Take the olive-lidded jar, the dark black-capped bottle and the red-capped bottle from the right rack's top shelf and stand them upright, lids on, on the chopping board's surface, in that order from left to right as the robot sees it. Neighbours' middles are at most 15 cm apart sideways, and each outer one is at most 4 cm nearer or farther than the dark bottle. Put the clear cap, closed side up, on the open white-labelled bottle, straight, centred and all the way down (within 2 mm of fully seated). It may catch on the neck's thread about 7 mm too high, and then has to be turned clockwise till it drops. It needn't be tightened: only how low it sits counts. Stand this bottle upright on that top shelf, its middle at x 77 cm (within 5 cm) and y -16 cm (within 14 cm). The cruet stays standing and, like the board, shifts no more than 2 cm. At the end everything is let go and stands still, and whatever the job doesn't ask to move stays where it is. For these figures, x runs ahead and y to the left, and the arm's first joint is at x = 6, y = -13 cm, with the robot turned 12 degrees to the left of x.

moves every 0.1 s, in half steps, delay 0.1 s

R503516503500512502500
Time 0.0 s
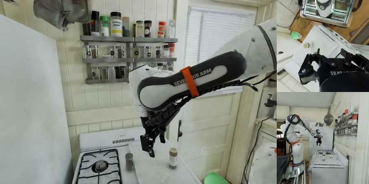C513 R520592372525597498440514421086e604499313

R507532506499524506500
R510552509500538510500
R514566509499546512500
R518574510499552514500
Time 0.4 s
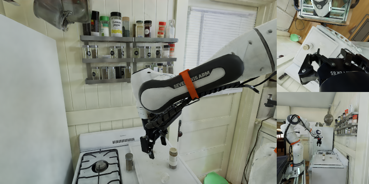C513 R521598374522597495430513430086e604499313

R520578511499554514500
R523582517497552514495
R525584524497550514495
R520566521498540510500
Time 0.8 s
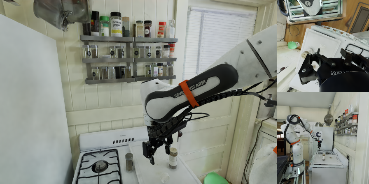C513 R525609377515598490414507449081e603498313

R519564523496534509493
R516558522496528507492
R514554522496526507494
R514550522497524505500
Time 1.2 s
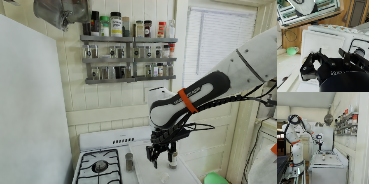C513 R528618380510599487408504462074e600498316

R509540516497520505500
R507532514497516505500
R504526511497514503500
R504522509499512504500
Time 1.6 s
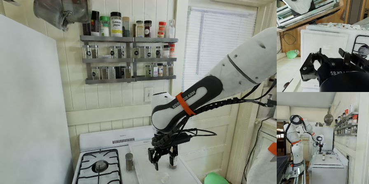C513 R530624383508599485405502469074e598497319

R504520509499512504500
R505520507499510504500
R505520507499510504500
R505518507499510504500
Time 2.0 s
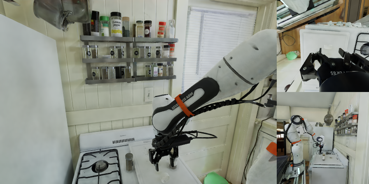C513 R530626384506599484404502472074e597497321

R503514505499508504500
R502508502499508504500
R500504500500506502500
hold
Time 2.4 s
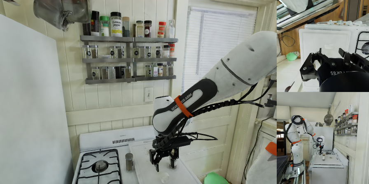C513 R531628385506599484404501473074e596497322

hold
R498518500
R497534497
R498534498
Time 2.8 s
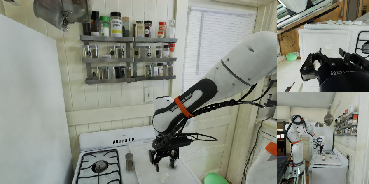C513 R530629385505599484403500475074e596497323

R499538496498504502500
R497536497
R497534497
R497526497
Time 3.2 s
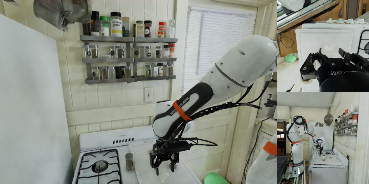C513 R531634385504599483403500476074e593497326

R497522497
R497520497
R497520497
R497520495
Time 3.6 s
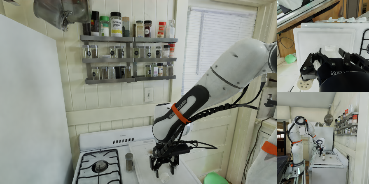C513 R531638385504598483403500477074e591497328

R497518495
R497516495
R495512495
R495508495
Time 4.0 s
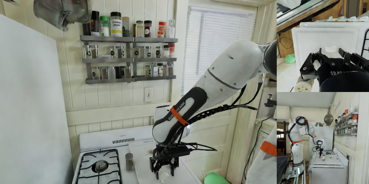C513 R531640385504598483403500477074e590497330

R495504495
R495502495
R495500495
R497500497
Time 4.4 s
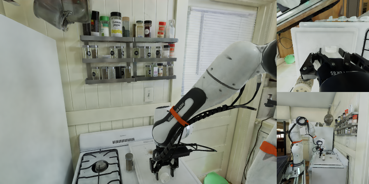C513 R530640385504598483403500477074e590497330

R498500498500500500460
R500500498500500500460
R500500500500500500460
R502500500500500500460
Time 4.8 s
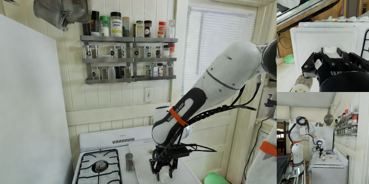C513 R530640384504598483403500477051e590497330

R502500500500500500460
R502500500500500500460
R500500500500500500460
R502500500500500500460
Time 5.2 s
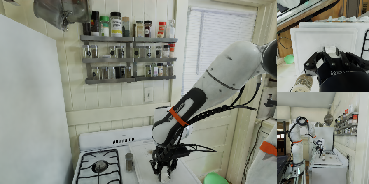C513 R530640384504598483403500477043e590497330

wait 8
R502478500
R502456500
R497426503509504498490
R494400507517508496490
R491398510530514493490
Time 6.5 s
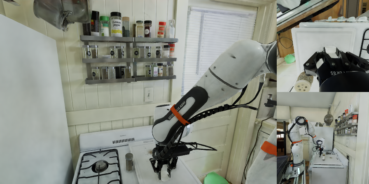C513 R529635385503599485402499478043e592497326

R495406513542518487490
R499422514547520484490
R503436515549522482490
R506446518549524482490
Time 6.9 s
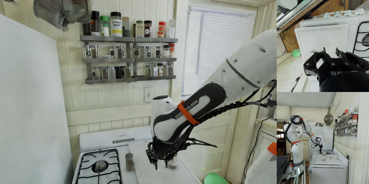C513 R525624387506600505401507487043e597498315

R505450522551524485490
R506452526551524485490
R506452528553524485490
R510452529552524487490
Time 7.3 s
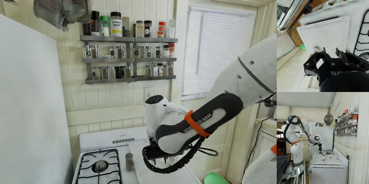C513 R525619389514596526401515500043e597500306

R511452531552524487490
R517452533553526485490
R521450534553526485490
R523450534555526486490
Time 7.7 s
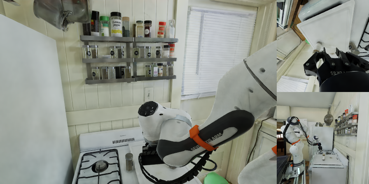C513 R526615392524586545403518515043e594503298

R523448536555524486490
R526450539555524486490
R528450539555524486490
R532452540554524488490
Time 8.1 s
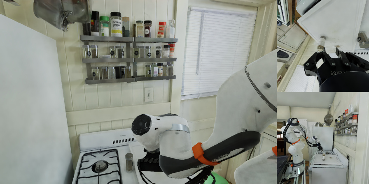C513 R531612396535572560407519531043e589506292

R532452540556524488490
R534452539556524488490
R536454539556522488490
R534454539556522488490
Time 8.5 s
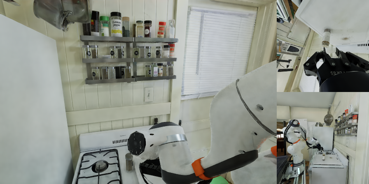C513 R538610401547554569413516547043e582510287

R534454539556520488490
R518456531543514491490
R510458529539512490490
R504458526537510492490
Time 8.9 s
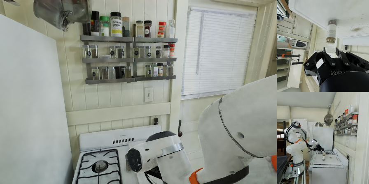C513 R546609405557538573419510558043e573514284

R503462523537508492490
R498464520532506493490
R492470517526504494490e468518495
R486476515524502495490e471514500
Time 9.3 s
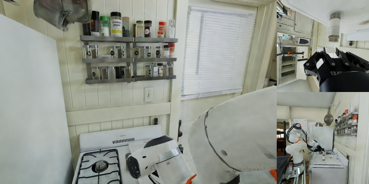C513 R550608407562528573423505564043e567518282

R483482512521500497490
R483486512519500498490
R481486512519500498490
R479482510517498498490
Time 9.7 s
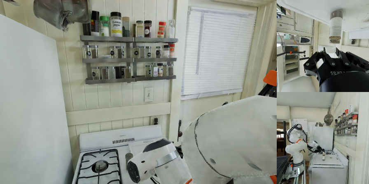C513 R551609408564524573425503566043e564520282

R475478509513498497490
R474474506511496496490
R472474506511496498490
R472474506511496498490
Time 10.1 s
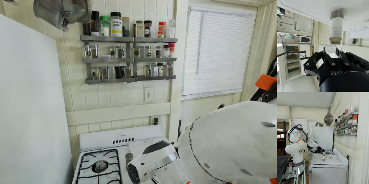C513 R552610408565522573425502566043e562521282

R472474506511496498490
R476478505508496500490
R485486503506498499490
R493494503
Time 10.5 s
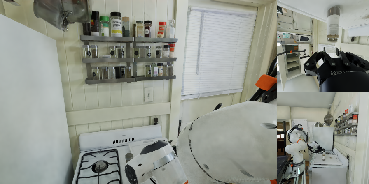C513 R548607409564519575424500565043e561521282

hold
hold
hold
hold
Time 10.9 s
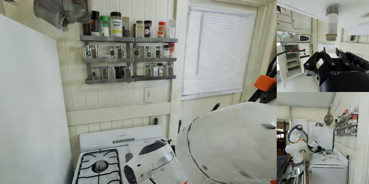C513 R548607409564518575424500565043e561521282

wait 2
R500508500498500502490
R500514500
R500518502497500505490
R500524502496500507490
R499522504496500507490
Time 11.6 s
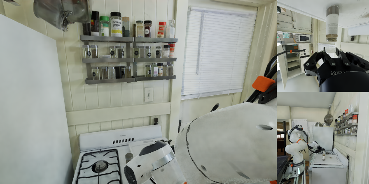C513 R548607409564518575424499565043e560521282

R498526502495500505490
R498530502495500505490
R496526499495500505490
R496528499497500505490
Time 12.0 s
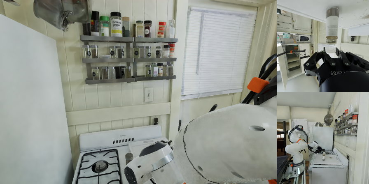C513 R549609410564518575424499565043e559522283

R496528499497500505490
R496526499495500505490
R496526499495500505490
R494528501495500505490
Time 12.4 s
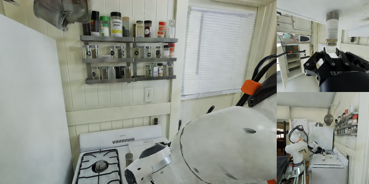C513 R549611410564518575424499565043e558522284

R494526499497500505490
R496528499497500505490
R496528499497500505490
R496524499497500505490
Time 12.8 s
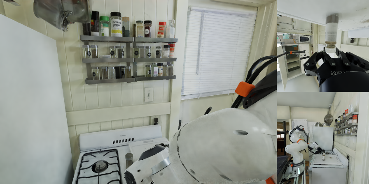C513 R549613410564518575424500565043e556523284

R496524499497500505490
R496524499497500505490
R496526499497500505490
R498528500497502505490
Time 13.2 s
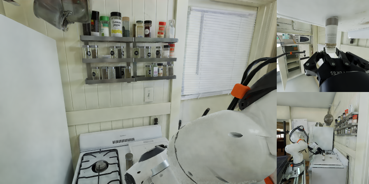C513 R548615410564517575424499565043e555523285

R500528500494502507490
R502528498494502507490
R503528497494502507490
R501528494494502509490
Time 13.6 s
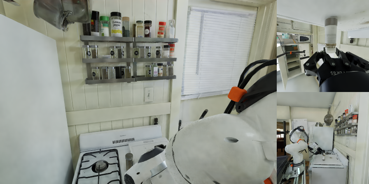C513 R548615410564516575424499565043e554524284

R501528494492502508490
R501528494492502508490
R501528494492502508490
R500500500500500500490
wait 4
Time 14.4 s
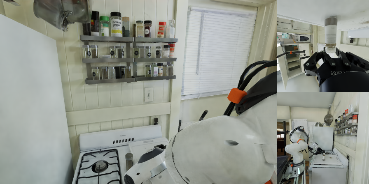C513 R548614410564516575424499565043e554525284

Re502496502
Re501496504
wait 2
R499498496
R499496494
R499496494498506500490
R502496492498512500490
R502496492498524500490
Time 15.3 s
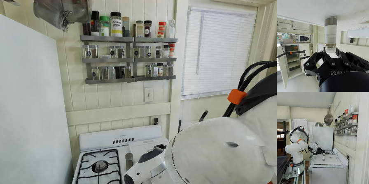C513 R548615410565516575425498566043e553525284

R503494495498534500490
R501494496498542498490
R500494498498544498490
R498494498498544498490
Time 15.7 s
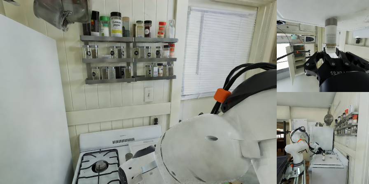C513 R549615409576517562437498578043e548527289

R499494496501544496490
R497494495501544496490e437544541
R497492493501544496490
R497492495499544496490
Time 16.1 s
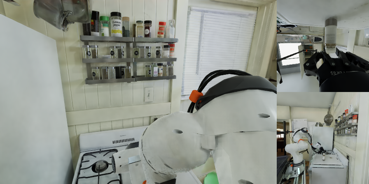C513 R549615409588518545455498589043e539531296

R495492495499544496490
R495492495499544496490
R495492493499544496490
R494492492499544496490
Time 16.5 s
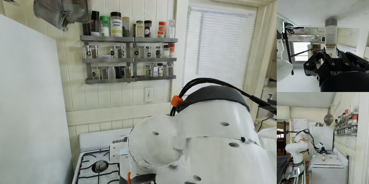C513 R550615408595518525475499597043e532536303

R494492492499546496490e450554558
R492494492499546496490e453556561
R491494494499544496490
R489494493499544496490
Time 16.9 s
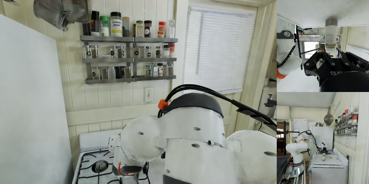C513 R550615407598517504496499600043e526542312

R489494493498544498490
R487494493498544498490
R487494493498544498490
R487494493498546500490
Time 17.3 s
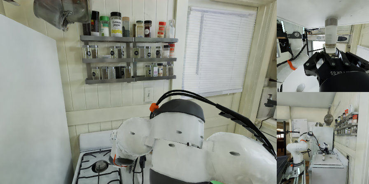C513 R550615407597517483517499599043e521548322

R487494493498546500490
R487486495498546498490e486544579
R484482496501544496490e490542578
R482482496501538496490
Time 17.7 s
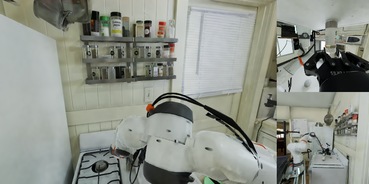C513 R551616406591517462538501592043e519553332

R482482498503532497490
R482486498503520497490
R484490496503512497490
R485494494505508497490
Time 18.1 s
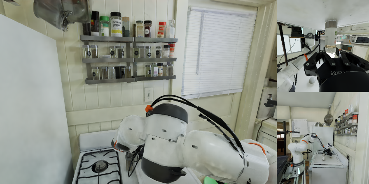C513 R550616406586516452549502587043e519557339

R485500493505506497490
R487504495504504499490
R487508495504504499490
R487508495504504501490
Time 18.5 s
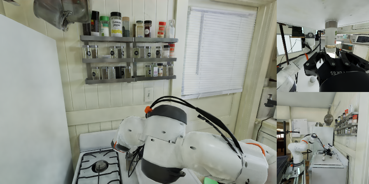C513 R550616406586515452549501587043e519558340

R489508495504504501490
R489508495504504501490
R489508495504504501490
R489508495504504501490
R489508495504504501490
R489508495504504501490
R489508495504504501490
R489508495504504501522
R489508495504504501522
R489508495504504501522
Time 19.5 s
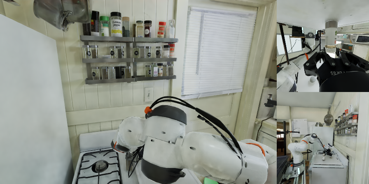C513 R550617406586515451549502587049e519558340

R490502500504504499516
R493490505505502497507
R495486503
R496484501
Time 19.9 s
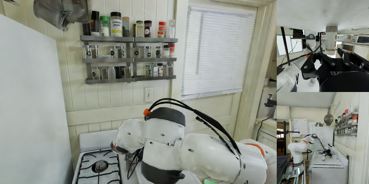C513 R549619406586516451549500587066e518560340

R497484497
R499486496
R499488496
R501492496
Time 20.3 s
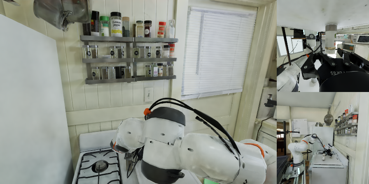C513 R549618406585515450551499586066e518560341

R501494496
R488478506
R475460513
R466428523501494506500
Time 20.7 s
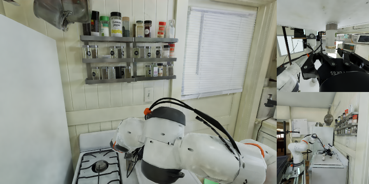C513 R547616406585515450551499586066e519558341

R462406530504490511500
R473376529505482524500
R484356523507474532500
R493344515508468539500e544376414
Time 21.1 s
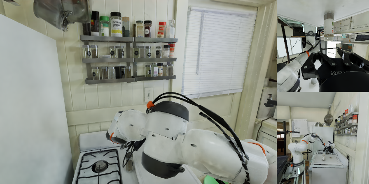C513 R542600411587522455546497589066e521551338

R500346508508462545500e558368398
R507352506510460545500
R513360507509458543500
R513366513508454539500
